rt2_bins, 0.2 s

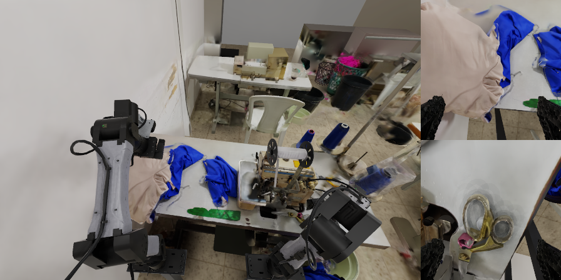R 168 -407 53, 11 6 -99, -98 -13 -11, 92. L 276 265 324, 49 2 -87, -1 -100 -3, 94. Camera -127 30 817, 69 2 -72, 5 -100 2

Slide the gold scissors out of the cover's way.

0 131 131 113 141 138 132 13 128 128 128 128 128 128 0
